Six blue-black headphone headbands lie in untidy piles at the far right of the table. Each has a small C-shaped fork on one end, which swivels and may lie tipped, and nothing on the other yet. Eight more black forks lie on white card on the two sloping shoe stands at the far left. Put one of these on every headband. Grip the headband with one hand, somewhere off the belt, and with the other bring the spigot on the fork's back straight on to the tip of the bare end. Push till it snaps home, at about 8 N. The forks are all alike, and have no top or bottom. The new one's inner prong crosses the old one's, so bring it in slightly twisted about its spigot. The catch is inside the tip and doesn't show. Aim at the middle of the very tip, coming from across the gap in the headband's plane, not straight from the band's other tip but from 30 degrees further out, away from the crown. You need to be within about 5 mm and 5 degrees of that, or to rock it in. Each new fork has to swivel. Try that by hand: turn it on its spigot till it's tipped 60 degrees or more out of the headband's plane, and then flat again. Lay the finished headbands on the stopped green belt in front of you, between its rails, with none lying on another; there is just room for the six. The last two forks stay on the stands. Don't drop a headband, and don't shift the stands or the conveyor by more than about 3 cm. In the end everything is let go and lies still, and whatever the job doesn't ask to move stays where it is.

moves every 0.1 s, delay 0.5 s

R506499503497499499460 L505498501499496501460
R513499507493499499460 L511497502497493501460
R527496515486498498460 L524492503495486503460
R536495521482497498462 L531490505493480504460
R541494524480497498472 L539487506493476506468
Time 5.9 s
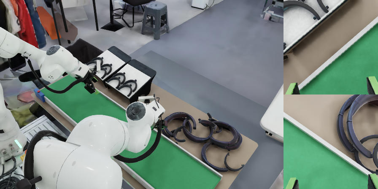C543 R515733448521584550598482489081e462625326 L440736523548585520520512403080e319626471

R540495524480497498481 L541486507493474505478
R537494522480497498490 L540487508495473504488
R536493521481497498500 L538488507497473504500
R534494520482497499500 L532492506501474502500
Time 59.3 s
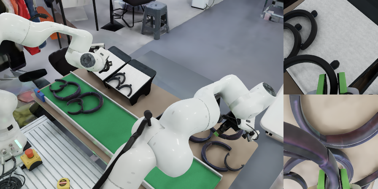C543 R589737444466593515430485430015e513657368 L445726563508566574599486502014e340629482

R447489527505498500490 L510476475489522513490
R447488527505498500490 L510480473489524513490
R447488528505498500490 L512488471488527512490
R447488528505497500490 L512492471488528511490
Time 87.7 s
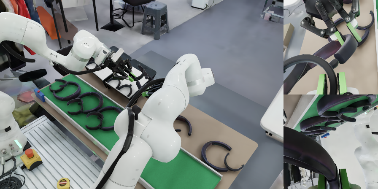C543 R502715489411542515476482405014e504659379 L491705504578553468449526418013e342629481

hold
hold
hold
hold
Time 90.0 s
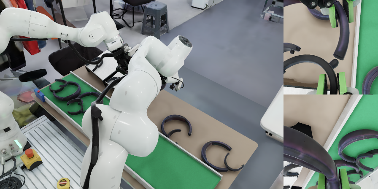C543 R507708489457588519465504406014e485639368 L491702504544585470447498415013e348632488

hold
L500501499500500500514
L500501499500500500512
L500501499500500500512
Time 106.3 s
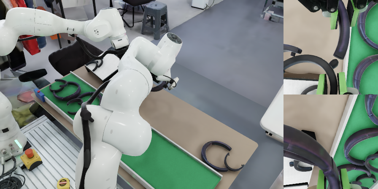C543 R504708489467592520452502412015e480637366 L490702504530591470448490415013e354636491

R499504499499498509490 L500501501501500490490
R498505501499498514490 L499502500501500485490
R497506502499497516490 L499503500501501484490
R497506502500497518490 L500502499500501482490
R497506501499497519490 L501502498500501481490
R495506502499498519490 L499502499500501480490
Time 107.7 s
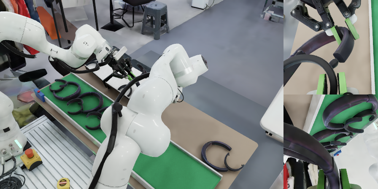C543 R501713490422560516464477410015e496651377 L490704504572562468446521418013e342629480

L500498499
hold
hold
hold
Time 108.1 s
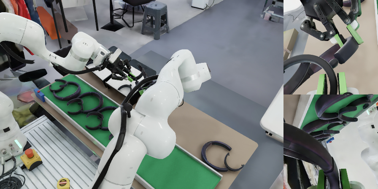C543 R500713490414549515469473409015e500656379 L490704504580551468449528419013e342629480

hold
R502500500500501494490 L500499498500500504490
R504499500500501488490 L500499499500499509490
R505496501500503481490 L500497499500499514490
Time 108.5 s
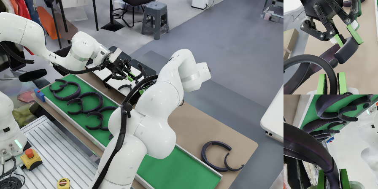C543 R500713490414549515469473409015e500656379 L490704504580551468449528419013e341629479

R505496500500503479490 L499498499500499516490
R505496500501503478490 L499499499500499517490
R506496501501503477490 L501499499499499518490
R505496500501503478490 L501499499499499518490
R505495500501504479490 L501499499499499517490
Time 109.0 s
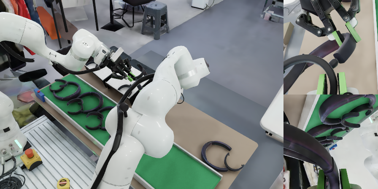C543 R501712490421559515465477409015e497652377 L490704504575558469448523418013e342629479

R503496500501503483490 L501500499500499514490
R504497499500503485490 L502500499500499512490
R502499500500502493490 L502501499500499507490
L502501499
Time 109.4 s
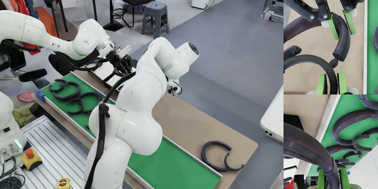C543 R503710490445582517457490410015e487643372 L490703504559575470446510417013e343630482

L502501498
L501501498
hold
hold
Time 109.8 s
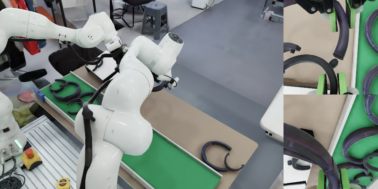C543 R504708490467592519454502411015e480637366 L489702504544585471446499416013e347632486

hold
hold
hold
L500500500500501500514
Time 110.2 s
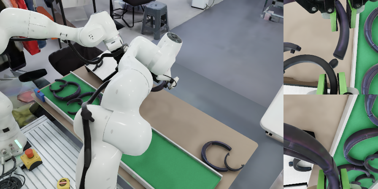C543 R504708490467592519453502412015e480637366 L490702504543585471446499416013e348632487

L500500500500501500512
L500500500499500500512
L499502502
R499497499 L498496504
R499498499 L499489502
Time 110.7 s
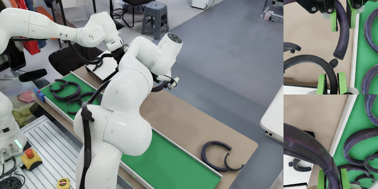C543 R504708489467592519453502412015e480637366 L490702504544585471446499416013e348632487

L494477506500499501500
L489471511500497502500
L477476522501491504500
L470487529500486507500
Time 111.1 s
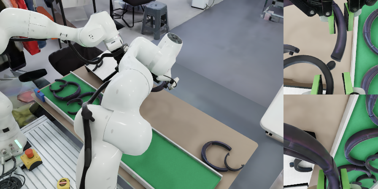C543 R504708490467592520453502412015e480637366 L490701504544585470446498416026e348632486

R504502491500495498490 L470501532500478509500
R507505482501491496490 L475508530501472510500
R515510463501484493490 L481514524502468509500
R519514451502477491490 L483515521502466508500
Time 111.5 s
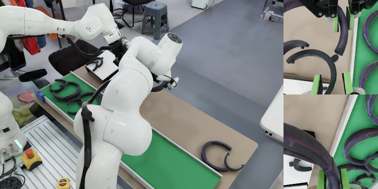C543 R504708490467592520453502412015e480637366 L487692507544586472450497413026e345631484

R523517443501473491490 L484516522503465506500
R523518443501471492490 L484516523504464504500
R523518442500471492490 L484515522505464502500
R523517441500471493490 L483515522505465500500
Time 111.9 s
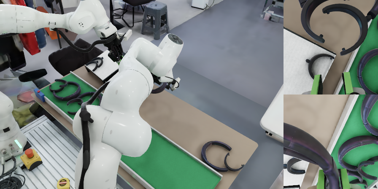C543 R506709484468593517463504407015e479635363 L475692520539591487485493401026e340629480

R523517442500472494490 L485514521505467498500
R523519444499472494490 L486514520506469497500
R522523448498475495490 L490509514505478497500
R519525452498478496490 L494505509504487498500
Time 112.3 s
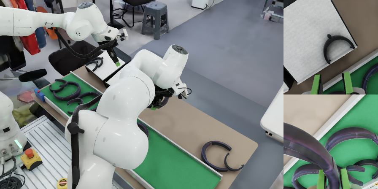C543 R515716461475597506505508400015e477630352 L468698529533594510538496408026e337628476

R519528455499481497490 L496502506501494499500
R518530456499482498490 L499502502
R515531465499485498490
R512531473499489498490
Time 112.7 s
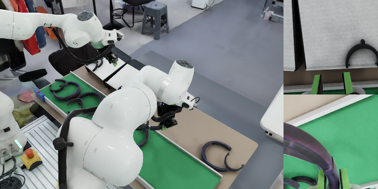C543 R525723436482598496547505412015e474627341 L462704537526592530576500435026e336627474

R507531486499494499490
R504532494
R503527501
R501522501
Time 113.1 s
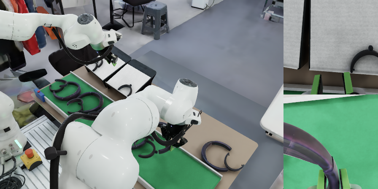C543 R532735417487599489570501429015e473626336 L461704539524591534581500442026e335627473

R500512501
R501507501
R501503501
hold
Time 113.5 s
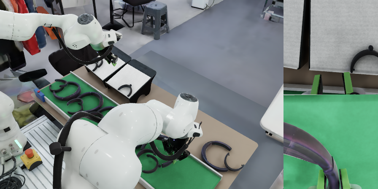C543 R534748411489598487575500434015e475626338 L461705539524591534581500442026e335627473

hold
hold
R501500501500499499516 L501501499501499500500
R500500501500499499516 L502502498501497499500
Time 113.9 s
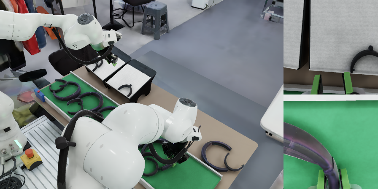C543 R534753411489599487575500434015e476627340 L461705539524591534581500442026e336627473

R500500500500499500515 L505505497503494499500
R501500499500500500508 L506507497503492499500
R501493500 L509510494504489499500
R500486501 L509510494505487499500
R505472503500496500500 L511511493507486498500
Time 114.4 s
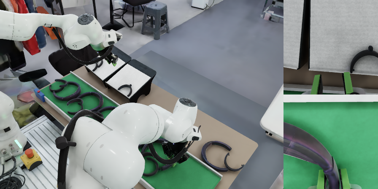C543 R534753411489599487576500435019e476627340 L461705539524591534582500443026e336627474

R510464505500492499500 L512511493507486497500
R525464513500481498500 L512512493507486497500
R535469517501472498500 L512512492507485496500
R545480522500467498500 L513512492508485495500
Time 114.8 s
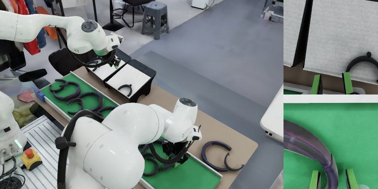C543 R535752411490599487576500435031e476627340 L464708537521589541589500455026e338628476

R549485523499464497500 L514513492509484495500
R549494525497463497500 L515514491510484494500
R549500525497463497500 L516514490511484493500
R550505524495463497500 L516514490511484492500
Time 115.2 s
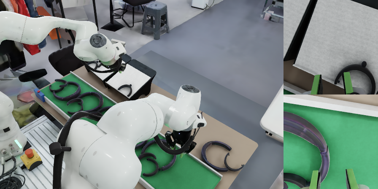C543 R542738415495599487588499453031e475626338 L469714533515584553597499474026e345630481

R551506524495463497500 L516514491511484491500
R549505525493464498500 L515513492510487492500
R549506525493464498500 L512510494509489493500
R547505524492466498500 L508504497507492495500
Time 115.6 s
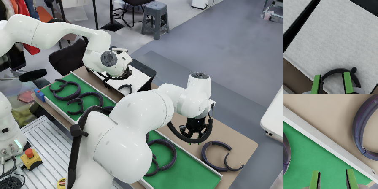C543 R562733425507599486600494507031e482630349 L474720529508575565600492497026e355635487

R544505523492468498500 L506503498505495497500
R532502516493477498500 L502501500502498498500
R521501511495485499500
R508499505497493499500 L500497501
